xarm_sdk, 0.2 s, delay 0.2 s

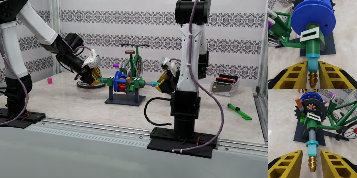R 295 -156 92, 15 91 -39, 92 2 40, 30. L 282 104 94, 34 -72 -60, -90 -5 -44, 15. Camera -865 -412 398, 92 29 -27, 30 -95 1
right.set_servo_cartesian([294.6, -156.0, 92.1, 134.7, -55.9, 131.1])
right.set_gripper_position(274)
left.set_servo_cartesian([282.2, 104.1, 93.9, -143.9, -41.7, -112.4])
left.set_gripper_position(136)

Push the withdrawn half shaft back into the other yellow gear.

right.set_servo_cartesian([294.5, -150.9, 91.3, 132.6, -54.5, 133.0])
right.set_gripper_position(285)
left.set_servo_cartesian([279.4, 97.5, 101.3, -142.3, -43.3, -115.6])
left.set_gripper_position(114)
